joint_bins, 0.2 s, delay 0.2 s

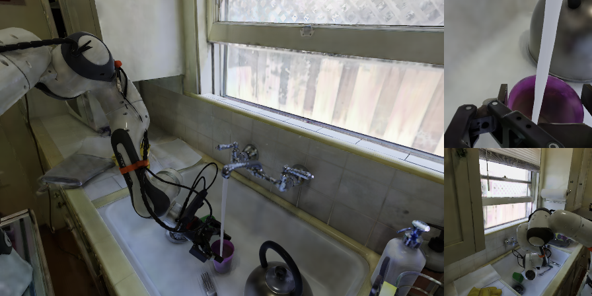R joints 38 66 -32 -118 -103 144 7, 512 -155 -91, 47 -77 -44, -85 -52 1, 83. Camera 163 -532 547, 58 67 -47, 76 -65 1

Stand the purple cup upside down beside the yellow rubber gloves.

129 138 132 134 130 119 132 255
